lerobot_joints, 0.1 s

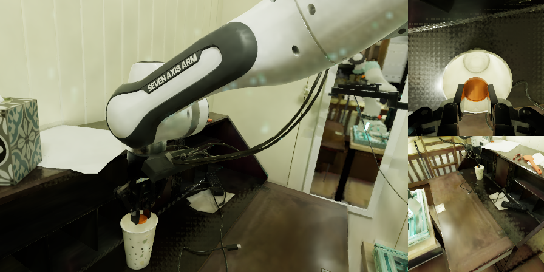R joints 66 45 -58 -106 47 127 -2, 618 161 135, 3 0 -100, -19 -98 -1, 30. Camera 282 568 495, 41 -86 -28, -88 -46 10
{"j1.pos": 65.6, "j2.pos": 44.7, "j3.pos": -58.1, "j4.pos": -106.3, "j5.pos": 46.8, "j6.pos": 126.8, "j7.pos": -1.7, "grip.pos": 34}

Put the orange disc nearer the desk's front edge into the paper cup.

{"j1.pos": 63.1, "j2.pos": 47.3, "j3.pos": -55.7, "j4.pos": -104.9, "j5.pos": 48.4, "j6.pos": 128.3, "j7.pos": -2.4, "grip.pos": 0}
